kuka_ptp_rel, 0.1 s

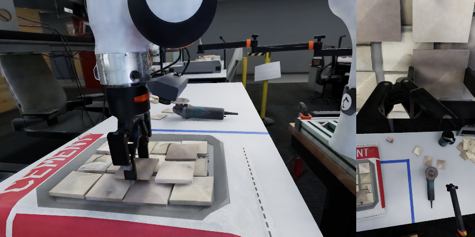R joints 28 19 -9 -137 7 155 10, 475 158 97, 0 1 -100, -5 100 1, 70. Camera 307 488 310, 22 -92 -31, -97 -22 -6

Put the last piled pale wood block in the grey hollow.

PTP_REL {A1 -0.06, A2 0.03, A3 0.06, A4 0.01, A5 0.02, A6 0.03, A7 -0.03}
GRIP(47.7)
